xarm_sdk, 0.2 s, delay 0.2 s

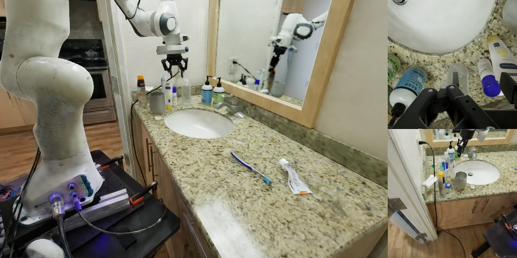R 628 218 200, 21 7 -97, -58 81 -7, 57. Camera -96 -579 392, 66 61 -43, 68 -73 2
arm.set_servo_cartesian([627.6, 218.4, 200.3, -175.8, 12.3, -143.8])
arm.set_gripper_position(549)

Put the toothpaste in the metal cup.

arm.set_servo_cartesian([664.2, 7.3, 149.3, -168.8, -1.0, -137.7])
arm.set_gripper_position(555)
